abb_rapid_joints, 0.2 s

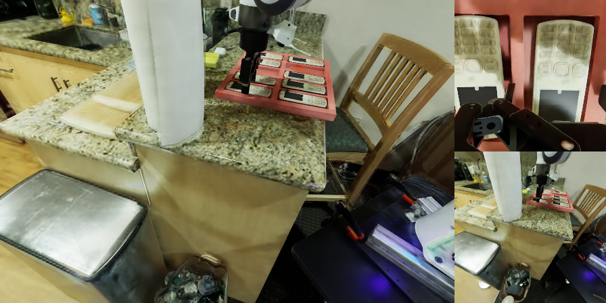R joints 12 17 12 -110 -4 126 -20, 563 235 26, 0 0 -100, -70 71 0, 88. Camera 31 608 335, 64 -38 -66, -46 -88 6
MoveAbsJ [11.5,16.5,12.0,-110.2,-4.3,126.3,-19.7], vmax, fine, tool0;
g_MoveTo 87.6;

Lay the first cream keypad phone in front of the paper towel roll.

MoveAbsJ [11.6,16.5,11.8,-110.2,-4.3,126.3,-19.7], vmax, fine, tool0;
